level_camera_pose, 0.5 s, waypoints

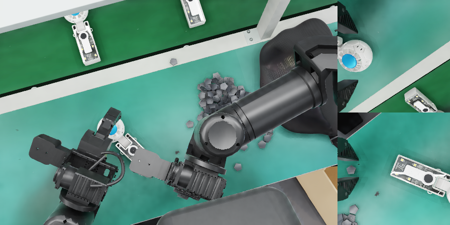R 45 1012 22, -2 100 -1, 35 2 94, 31. L -139 996 134, 11 89 43, 38 -44 81, 84. Camera 1043, 0 98 18, 100 0 0
R511753255498600499535502594031 L465749283511589543538456581084

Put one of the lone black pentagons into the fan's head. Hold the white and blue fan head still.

R512756255500600500536499593030 L465752284510589544538456581084
